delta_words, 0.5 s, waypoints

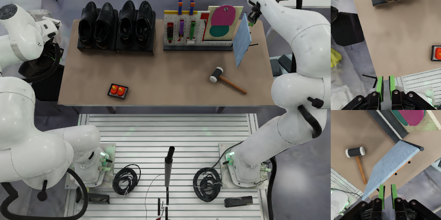R 407 859 803, 0 100 -1, 66 0 75, 10. L -495 913 643, 2 98 18, 99 1 -17, 10. Camera 1175, 0 92 39, 100 0 0

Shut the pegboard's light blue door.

R right 27 down 21 near 31 cw 9 open 1 L right 0 close 1
